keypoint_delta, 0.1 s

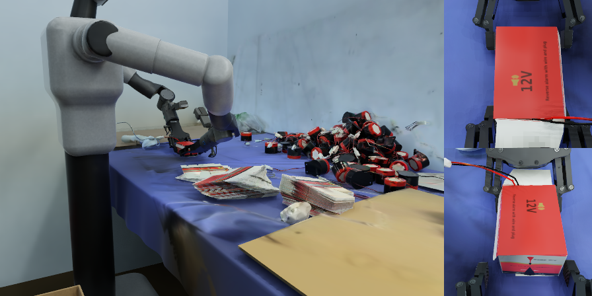R -120 296 1487, -46 45 77, 86 1 51, 72. L -158 293 1561, 35 71 -62, -87 0 -49, 58. Camera 314, 0 18 98, 100 0 0

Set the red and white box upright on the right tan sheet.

R499498507497497501505495504 L500500500506500503495500497
